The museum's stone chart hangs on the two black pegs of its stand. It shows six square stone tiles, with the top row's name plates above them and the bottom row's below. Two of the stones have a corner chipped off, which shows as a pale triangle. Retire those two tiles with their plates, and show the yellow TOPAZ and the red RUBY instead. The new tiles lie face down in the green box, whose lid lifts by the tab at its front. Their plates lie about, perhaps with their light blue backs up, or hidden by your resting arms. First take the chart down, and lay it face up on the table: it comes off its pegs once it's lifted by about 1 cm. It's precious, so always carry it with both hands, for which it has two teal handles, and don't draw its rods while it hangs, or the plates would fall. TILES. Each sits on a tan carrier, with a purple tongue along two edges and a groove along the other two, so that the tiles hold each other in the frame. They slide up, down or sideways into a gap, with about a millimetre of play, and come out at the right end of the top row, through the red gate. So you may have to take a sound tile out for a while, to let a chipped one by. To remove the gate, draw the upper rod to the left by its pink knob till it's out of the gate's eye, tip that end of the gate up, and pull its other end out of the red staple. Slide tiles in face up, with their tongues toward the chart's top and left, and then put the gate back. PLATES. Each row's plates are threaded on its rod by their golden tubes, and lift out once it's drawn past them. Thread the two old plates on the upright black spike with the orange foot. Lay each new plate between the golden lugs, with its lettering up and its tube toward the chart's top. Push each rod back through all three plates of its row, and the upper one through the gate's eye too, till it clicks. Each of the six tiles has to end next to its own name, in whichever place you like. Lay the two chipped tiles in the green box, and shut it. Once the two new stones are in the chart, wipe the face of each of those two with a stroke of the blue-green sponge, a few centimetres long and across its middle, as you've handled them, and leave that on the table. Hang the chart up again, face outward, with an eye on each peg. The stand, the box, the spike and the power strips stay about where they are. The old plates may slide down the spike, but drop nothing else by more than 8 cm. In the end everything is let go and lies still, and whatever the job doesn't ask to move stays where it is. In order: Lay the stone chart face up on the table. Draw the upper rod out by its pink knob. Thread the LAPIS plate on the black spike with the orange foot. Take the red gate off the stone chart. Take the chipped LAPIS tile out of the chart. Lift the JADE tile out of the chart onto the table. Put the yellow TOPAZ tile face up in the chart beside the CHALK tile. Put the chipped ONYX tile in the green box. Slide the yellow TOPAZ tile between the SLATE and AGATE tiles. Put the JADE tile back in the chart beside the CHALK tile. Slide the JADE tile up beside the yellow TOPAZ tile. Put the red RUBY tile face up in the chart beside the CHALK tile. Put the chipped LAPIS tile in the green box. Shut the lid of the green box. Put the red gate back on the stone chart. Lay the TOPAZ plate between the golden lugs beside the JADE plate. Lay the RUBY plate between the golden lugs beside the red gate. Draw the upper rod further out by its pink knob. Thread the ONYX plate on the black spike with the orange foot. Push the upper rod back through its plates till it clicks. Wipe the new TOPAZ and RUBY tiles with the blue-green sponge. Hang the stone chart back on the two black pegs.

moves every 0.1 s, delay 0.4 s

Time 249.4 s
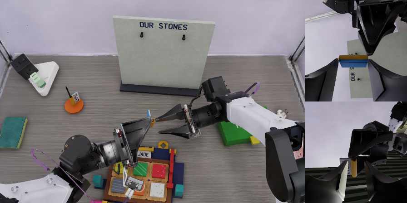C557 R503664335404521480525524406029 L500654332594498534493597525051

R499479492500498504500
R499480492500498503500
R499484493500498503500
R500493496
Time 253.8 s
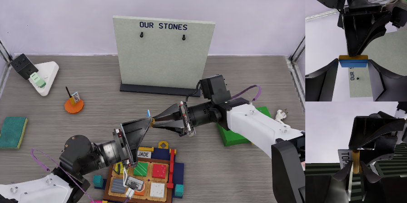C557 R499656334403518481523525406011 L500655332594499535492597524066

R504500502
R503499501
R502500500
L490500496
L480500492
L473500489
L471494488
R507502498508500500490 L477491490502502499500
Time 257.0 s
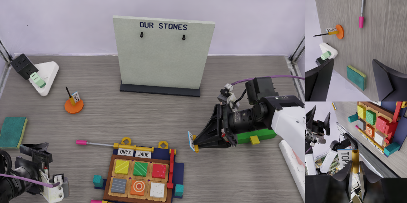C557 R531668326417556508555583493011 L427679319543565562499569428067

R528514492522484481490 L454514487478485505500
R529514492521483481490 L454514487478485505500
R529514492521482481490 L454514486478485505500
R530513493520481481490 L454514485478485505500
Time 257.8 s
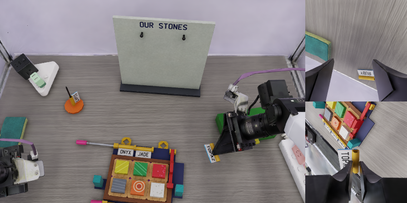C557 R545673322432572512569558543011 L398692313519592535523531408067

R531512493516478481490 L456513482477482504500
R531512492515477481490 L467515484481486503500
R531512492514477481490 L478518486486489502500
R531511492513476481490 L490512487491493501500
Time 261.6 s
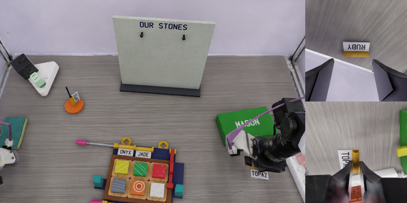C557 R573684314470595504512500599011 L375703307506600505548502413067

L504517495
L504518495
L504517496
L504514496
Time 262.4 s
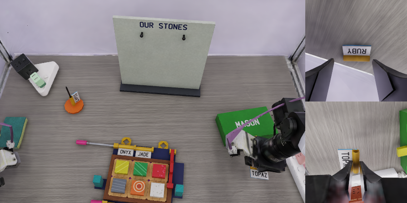C557 R573684314470595504512500599011 L375706307506600506548502413067

L505509494
L504507495
L502504498
L500501500500501500460
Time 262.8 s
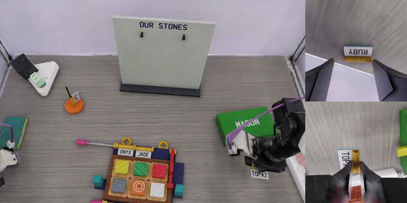C557 R573684314470595504512500599011 L375707308506600506548502413067

L500500500500501500460
L500500500500501500460
L500500500500500500460
L500500500500500500460
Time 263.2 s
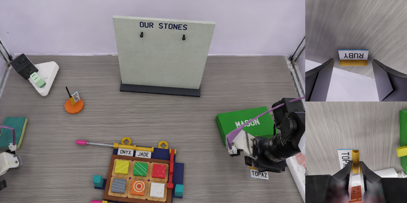C557 R573684314470595504512500599011 L376708306507600505548501412057

L501500500500500500460
hold
hold
hold
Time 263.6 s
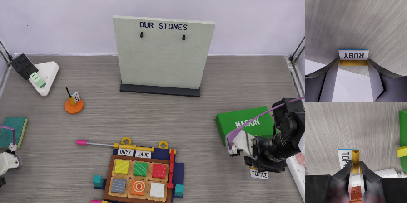C557 R573684314470595504512500599011 L376708306507600505547501412050

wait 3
L501491499
L501481499
L501474499
L500467500
L497465504
L497467505
L506483503
L513496502
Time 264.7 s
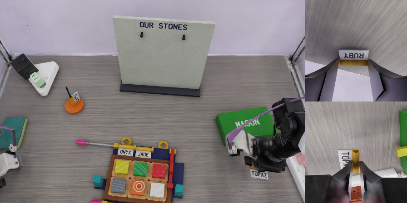C557 R573684314470595504512500599011 L376705305508600503547499412050

L516503502501500499490
L514503502
L510502505503498500490
L507501507504497501490
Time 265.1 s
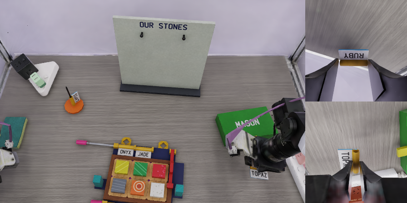C557 R573684314470595504512500599011 L377702306508600504547500412050

L509503507504498500490
L508501507504498500490
L505497508505498500490
L503495508505497500490
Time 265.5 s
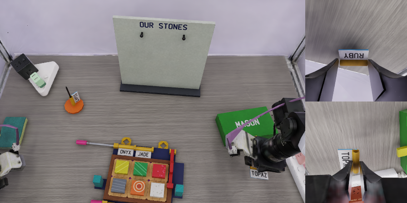C557 R573684314470595504512500599011 L381706304509600501546497411050

L502496508504498500490
L502499508504498500490
L502501508504498500490
L503504507503498500490
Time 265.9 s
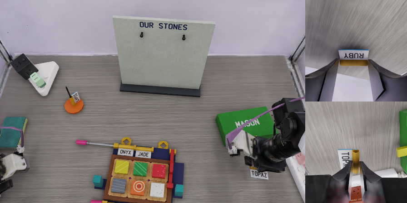C557 R573684314470595504512500599011 L382707304509600501546497411050

L503502507503498499490
L503500507503498499490
L503500506502499499490
L503500505
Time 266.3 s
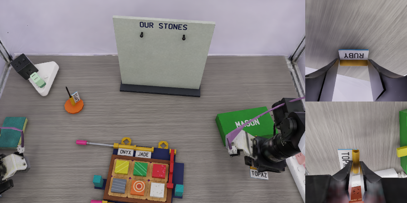C557 R573684314470595504512500599011 L382708305508600503546499411050

L503500505
L503500505
L503500505
L503500504
L502500501
hold
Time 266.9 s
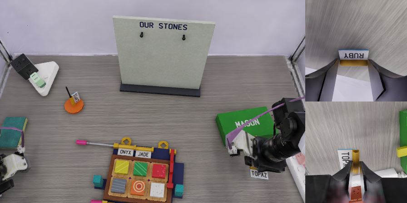C557 R573684314470595504512500599011 L382708306508600504546500411050

hold
L501500500500499499516
L501500500500500499516
L501500500500500499515
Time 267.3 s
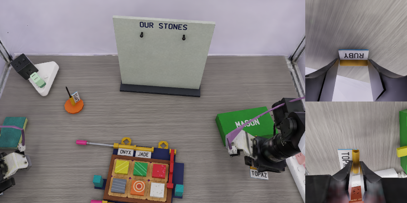C557 R573684314469595504512500599012 L382708306508600505547501412050

hold
hold
L498499499
L498499499
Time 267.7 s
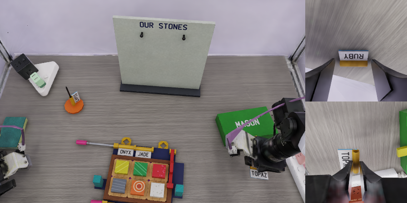C557 R573684314469595504512500599012 L383709307509599505547500412065

L499489499
L499480499
L499473500
L497467502
L497468502
L498472500
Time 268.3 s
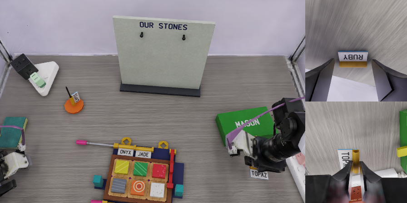C557 R573684314469595504512500599012 L384708306511599504547498412065

L499480499504493501500
L498486499507486500500
L497489500510479499461
L497492501512476498461
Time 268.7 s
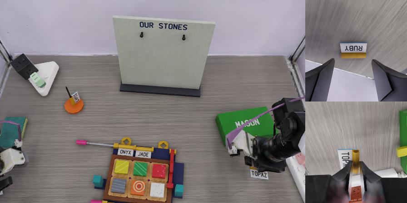C557 R573684314469595504512500599012 L383702307510599504547499412065

L497496501512474498472
L497497503513473498500
L496496505514473498500
L496496506515472498500
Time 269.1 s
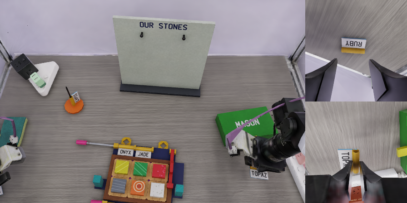C557 R573684314469595504512500599012 L383699306510599510559502419028

L494495507515472499500
L494495508515473499500
L494495508515473499500
L493495508516473499500
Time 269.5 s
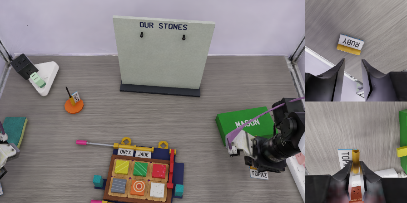C557 R573684314469595504512500599012 L383699304510597520577505436027

L493495508516472499500
L492494509516472500500
L491493510516472500500
L490493510516472500500
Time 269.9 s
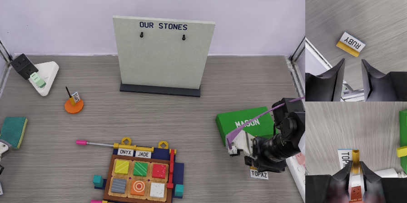C557 R573684314469595504512500599011 L383700304505594532592508461027

L489493510517472500500
L489493510517472500500
L489492510517473500500
L488491510517472501500
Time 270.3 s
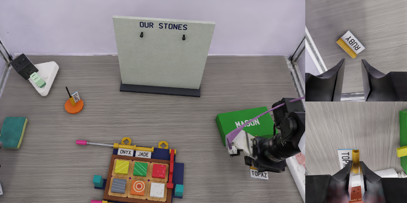C557 R573684314469595504512500599011 L383700304499591540598509483027

L487491510517472501500
L486491509516471502500
L484491508515471502500
L482490507515470503500
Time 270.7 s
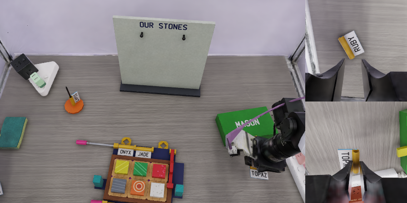C557 R573684314469595504512500599011 L383700304491587548599506508027

L483493507512477504500
L484496507510483505500
L484498508508489506500
L485500507506492506500
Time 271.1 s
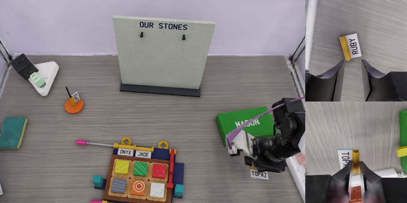C557 R573684314469595504512500599011 L383701304480582553594500535027

L485500507505494506500
L486499506504496506500
L487497505504496506500
L488495505504497507500
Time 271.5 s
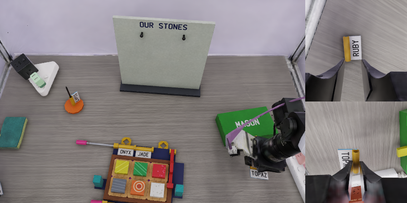C557 R573684314469595504512500599011 L383702304476581554590498543027

L488495505504497507500
L488495504504497506500
L488494504504497506500
L490494504503498506500
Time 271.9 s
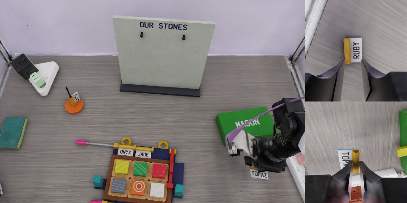C557 R573684314469595504512500599011 L382703304475580554589497545027

L491494503503498505500
L494495502502499503500
L497496502
L499498501
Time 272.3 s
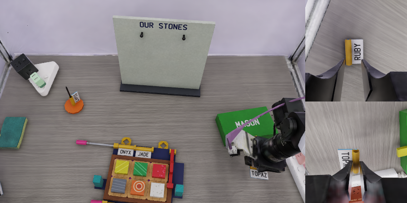C557 R573684314469595504512500599011 L381703305473579555589499546027

hold
hold
L498503500500499500500
L495507500
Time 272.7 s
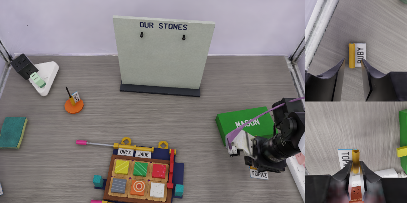C557 R573684314469595504512500599011 L379702306470577557589501546027

L496507500
L498507499
L501506499
L501508499
L502511499
L502513499
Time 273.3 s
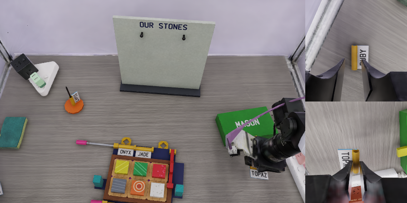C557 R573684314469595504512500599011 L378702306468576557588501548027

L502514499
L501513500
L501512500
L501510500
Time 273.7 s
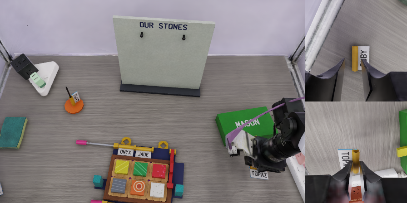C557 R573684314469595504512500599011 L378704306468576557588501548027

L501507500
L501505500
L502505499
L503505498
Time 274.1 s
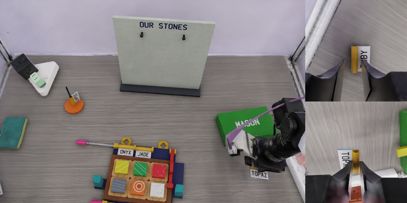C557 R573684314469595504512500599011 L378706306468576556588501548027

L503505498
L502503499
L502502499
L502502499499501499474
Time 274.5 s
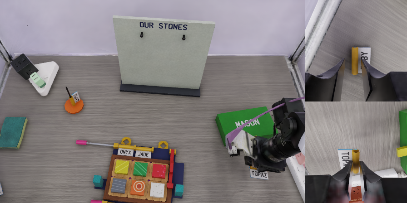C557 R573684314469595504512500599011 L378707306468576557588501548027

L502502499499500499474
L502502499499500499483
L502502498499500499489
L502502498499500499489
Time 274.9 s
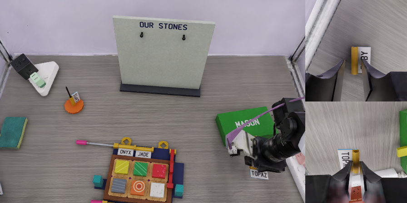C557 R573684314469595504512500599011 L378707306468576557588501548015

L502502499499500499489
L502502499
L501502498
L501502498
L501502499
L502502499
L501502499
L501502499
L501502499
L501502499
L501502499
L501502499
L501502499
L501502499
L501502499
L501502499
L502492499
L502483499
L502476498
L500469500
L496466504502500502490
L493466507503500504490
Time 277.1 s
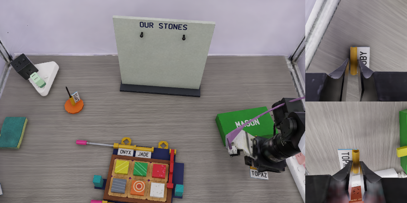C557 R573684314469595504512500599011 L379707305470578555588500548012

L497467508503502504490
L501465508503504504490
L512461512504509504490
L522459516506514504490
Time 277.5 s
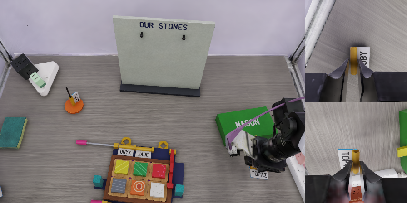C557 R573684314469595504512500599011 L380702304472580554588499548012

L533462518506519503490
L540467519506522502490
L536472517505520501490
L537474518506521501490
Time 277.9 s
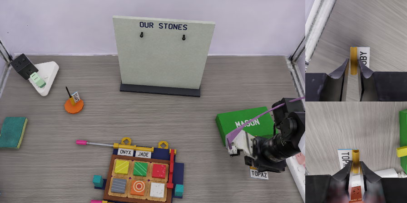C557 R573684314469595504512500599011 L384695305475579556591499542012

L538474518506521501490
L534474518507520501490
L537474520508521501490
L538475520509521501490
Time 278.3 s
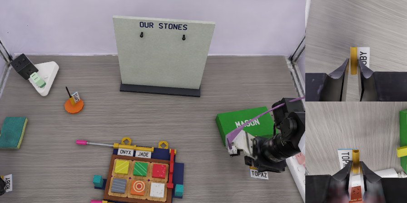C557 R573684314469595504512500599011 L395692307486580559597498526012

L535476519509519501490
L538476521509521500490
L539476521509521500490
L535476521509519500490
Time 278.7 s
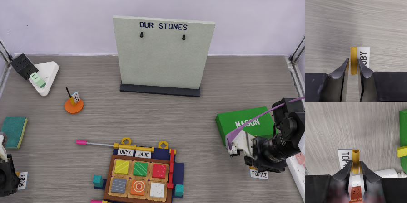C557 R573684314469595504512500599011 L408690310500579561600496504012

L540478521509521499490
L540478522509521499490
L536479521509519499490
L540477524511520499490
